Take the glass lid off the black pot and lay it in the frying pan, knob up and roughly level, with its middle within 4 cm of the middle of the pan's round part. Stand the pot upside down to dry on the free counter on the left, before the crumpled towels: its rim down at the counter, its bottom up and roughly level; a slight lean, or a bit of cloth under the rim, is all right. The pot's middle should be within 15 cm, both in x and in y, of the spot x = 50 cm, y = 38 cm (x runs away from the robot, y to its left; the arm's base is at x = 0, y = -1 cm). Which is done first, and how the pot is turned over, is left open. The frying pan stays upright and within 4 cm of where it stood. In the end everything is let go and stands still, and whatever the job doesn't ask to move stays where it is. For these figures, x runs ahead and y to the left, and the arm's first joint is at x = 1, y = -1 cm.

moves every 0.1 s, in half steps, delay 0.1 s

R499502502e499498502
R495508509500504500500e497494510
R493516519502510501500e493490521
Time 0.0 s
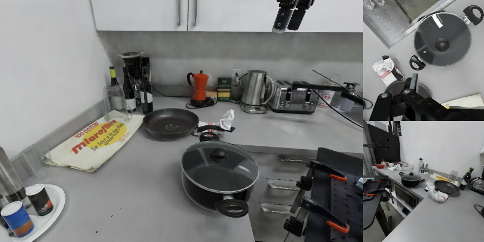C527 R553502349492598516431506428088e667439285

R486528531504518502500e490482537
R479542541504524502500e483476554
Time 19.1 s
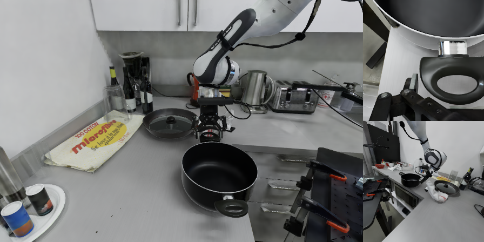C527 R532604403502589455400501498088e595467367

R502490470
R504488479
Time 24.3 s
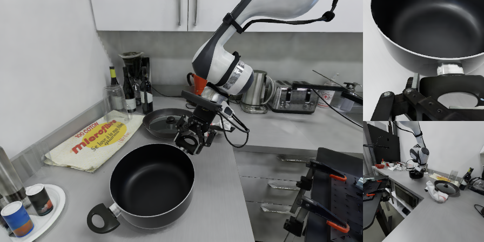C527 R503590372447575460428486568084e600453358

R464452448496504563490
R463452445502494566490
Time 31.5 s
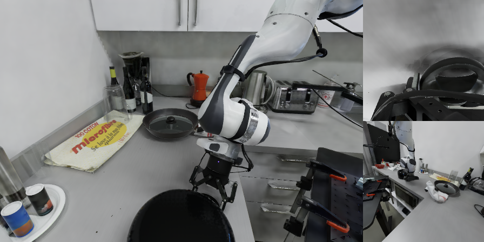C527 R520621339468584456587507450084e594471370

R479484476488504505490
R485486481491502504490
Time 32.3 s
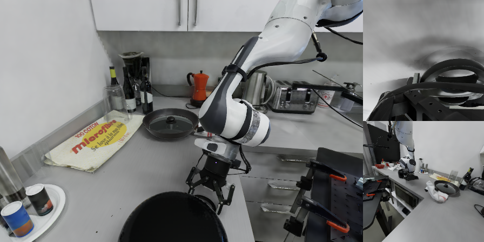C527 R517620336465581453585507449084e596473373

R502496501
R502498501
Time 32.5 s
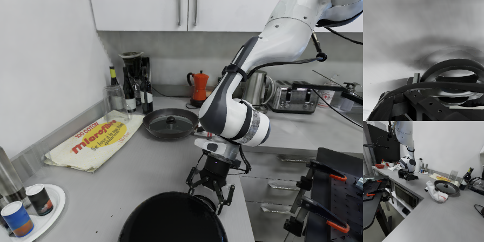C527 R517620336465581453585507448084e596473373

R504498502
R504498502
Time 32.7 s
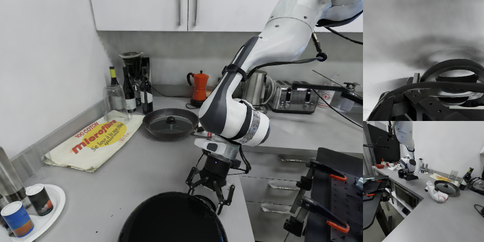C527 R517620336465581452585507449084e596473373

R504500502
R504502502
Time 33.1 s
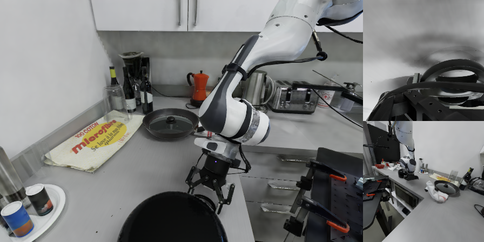C527 R517619336465580452586507449084e597473372

R504504502
R504504502
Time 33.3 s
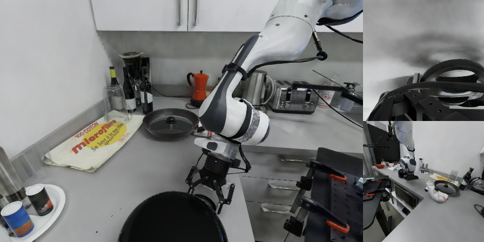C527 R517619336465581452586506449084e596472372

R504504502
R504504500
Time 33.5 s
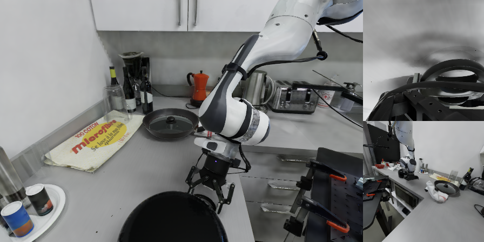C527 R517619336465581452586506449084e596472372

R503504499
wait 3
R500502500500500500514
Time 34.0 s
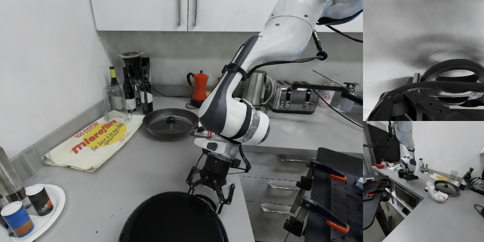C527 R518619336466581452586506449084e596472372

hold
hold
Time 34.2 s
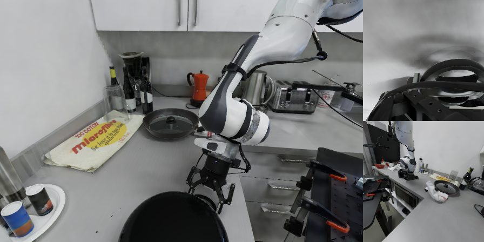C527 R518619336466581452586506449087e596472372

hold
hold
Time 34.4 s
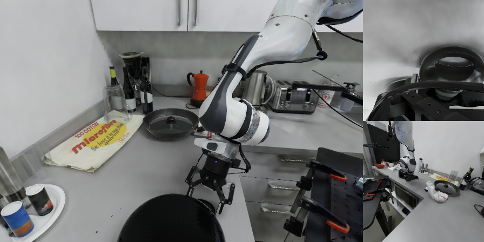C527 R518619336466581452586506449088e596472372

hold
hold
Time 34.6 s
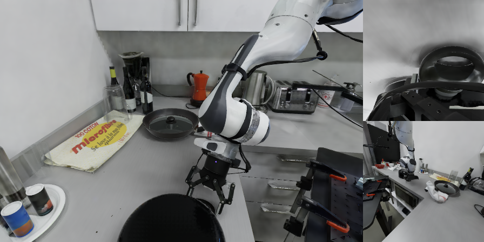C527 R517619336466581452586506449088e596472372

hold
hold
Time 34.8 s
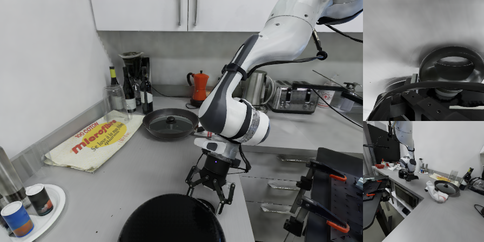C527 R518619336466581452586506449088e596472372

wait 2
R503494504
R507486508
R515466519
R523444530
R533418537e558422479
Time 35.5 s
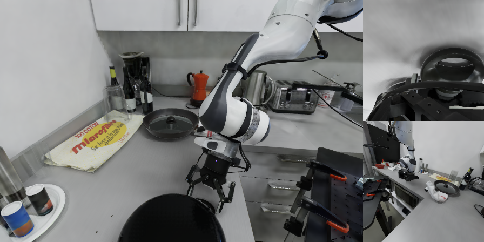C527 R518618338466581453586507449088e597470371

R540400544e571404467
R544388541
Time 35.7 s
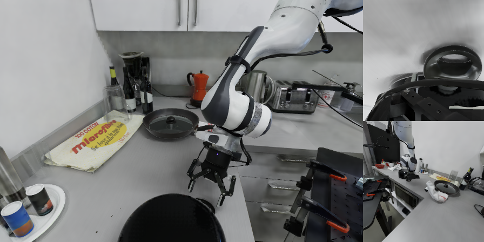C527 R519614341465581453586507449088e600466370

R547384536
R543390529
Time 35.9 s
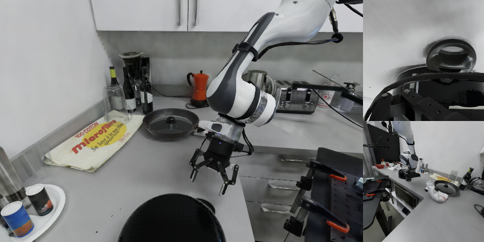C527 R522604346464580452585507448088e606458367

R542398524
R535420516
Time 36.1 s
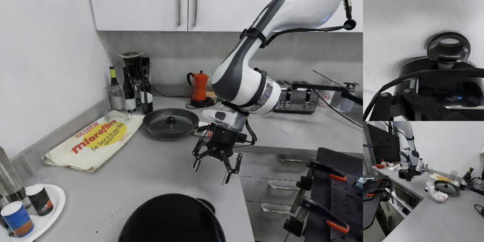C527 R523599348464580452585507448088e609453364

R529440508
R521464502
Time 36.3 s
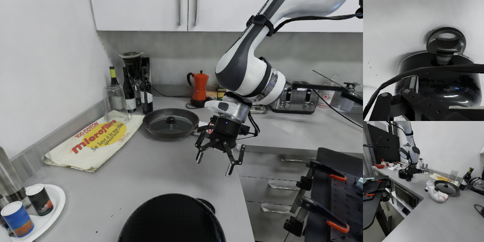C527 R525592350465581453586507449088e612448358

R514478498
R509486496
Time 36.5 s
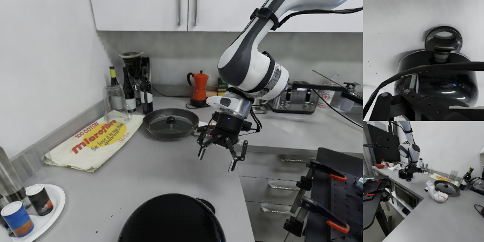C527 R526591350465581453586507449088e613446356

R505490496
R502490496
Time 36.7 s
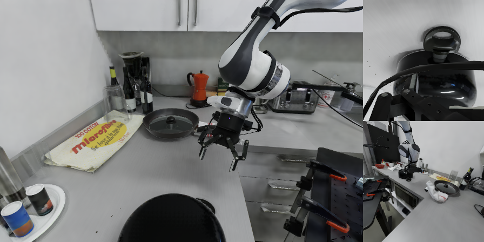C527 R527591350466581453586507449088e613445356

R501488498
R501490498
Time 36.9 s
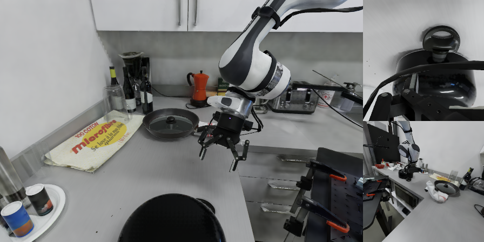C527 R527591349466581452586506449088e613445356

R502492501
R502496501
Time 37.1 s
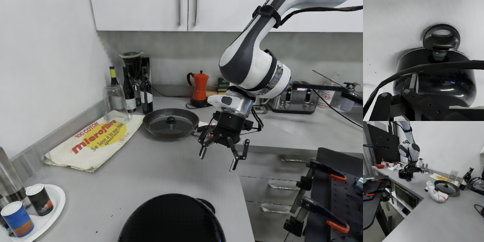C527 R527590349465581452586506449088e614445356

hold
hold
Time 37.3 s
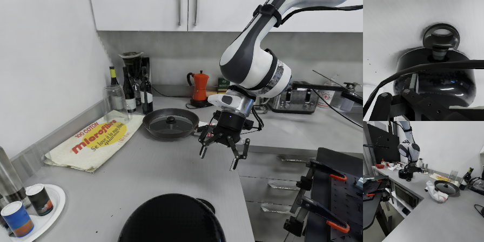C527 R527590349465581452586506449088e614445356

hold
hold
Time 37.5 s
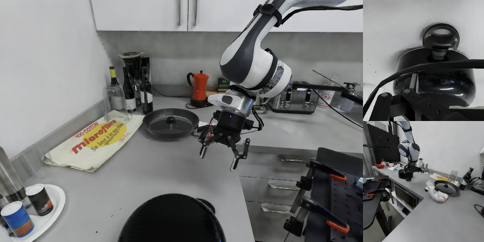C527 R527589349466581452586506449088e614445355

hold
hold
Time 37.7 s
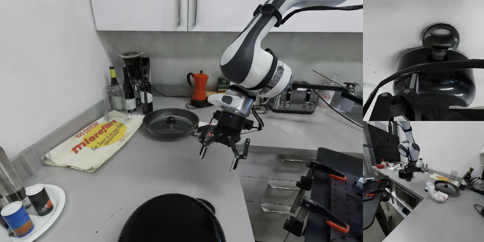C527 R527589349466581452586506449088e614445355

hold
hold
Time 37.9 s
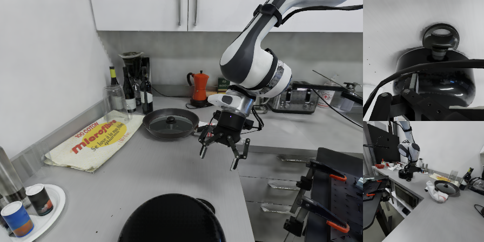C527 R527589349466581452586506449088e614445355

hold
hold
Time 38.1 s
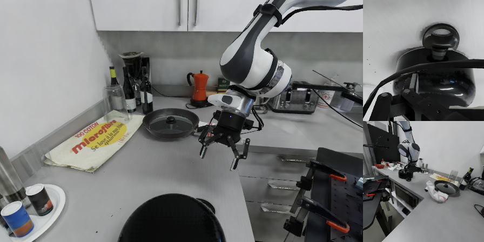C527 R527590349466581452586506449088e614445355

hold
hold
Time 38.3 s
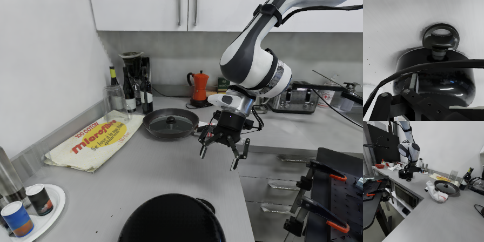C527 R527590349466581452586506449088e614445355

hold
hold
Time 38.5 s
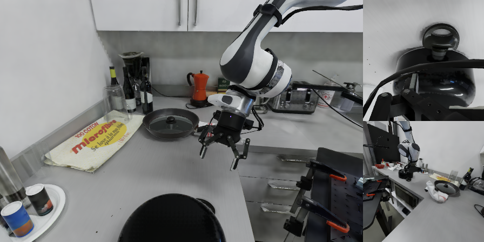C527 R527590349466581452586506449088e614445355

done
